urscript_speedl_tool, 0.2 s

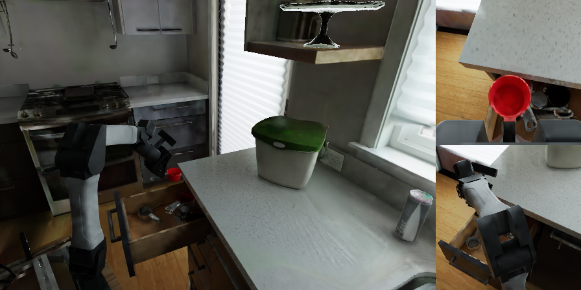R -229 568 875, 45 79 41, 60 7 -79, 14. Camera 603, 0 44 90, 100 -1 0

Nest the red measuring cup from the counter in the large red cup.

speedl(in_tool([-0.051, 0.001, 0.046, -0.05, -0.21, 0.10]), a=5)
rq_move(255)
